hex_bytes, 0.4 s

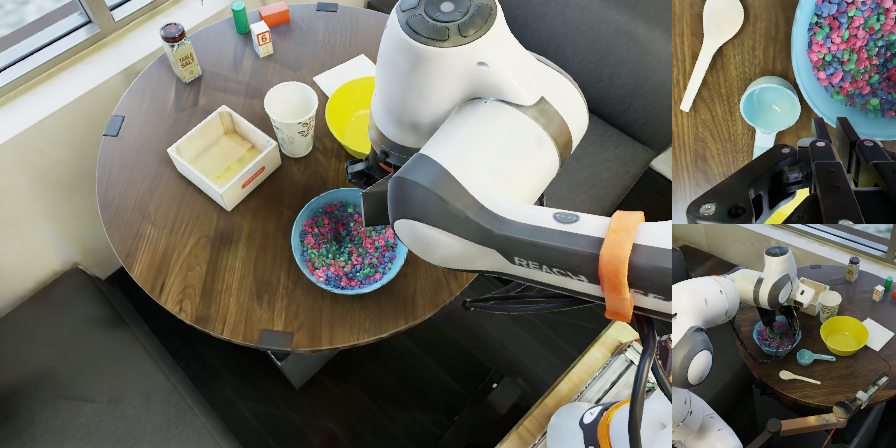R 78 545 336, 0 99 16, -100 2 -9, 12. Camera 666, 0 89 46, 100 0 0

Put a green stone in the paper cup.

8899C380B7E684087BDB1
